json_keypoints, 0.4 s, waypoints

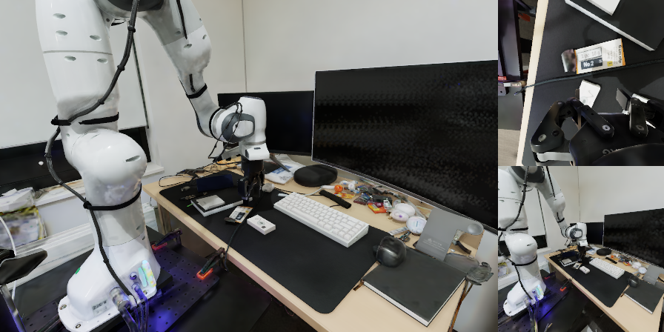R 405 -92 87, -2 5 -100, 100 8 -2, 70. Camera -225 -551 489, 76 56 -33, 58 -81 -4
{"arm": {"points": [406.8, -98.0, 207.1, 359.8, -95.2, 88.0, 449.2, -88.4, 86.6]}}

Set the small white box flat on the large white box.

{"arm": {"points": [392.1, -149.2, 166.8, 349.2, -136.2, 46.7, 435.6, -161.1, 46.9]}}
